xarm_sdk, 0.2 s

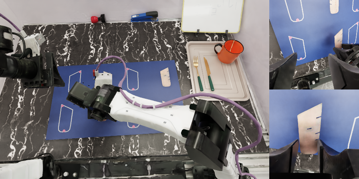R 218 134 70, 44 19 -88, 11 -98 -16, 38. L 279 283 190, 43 -29 -85, -5 -95 30, 60. Camera 2 -1 702, 44 2 -90, 2 -100 -1
right.set_servo_cartesian([217.9, 134.4, 69.9, -169.7, -26.6, 1.7])
right.set_gripper_position(355)
left.set_servo_cartesian([279.0, 282.6, 189.8, 160.4, -25.1, 5.6])
left.set_gripper_position(562)

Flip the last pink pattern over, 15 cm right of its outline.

right.set_servo_cartesian([210.8, 136.5, 57.7, -178.3, -27.1, 3.2])
right.set_gripper_position(316)
left.set_servo_cartesian([260.9, 320.2, 199.0, 172.5, -27.4, 3.1])
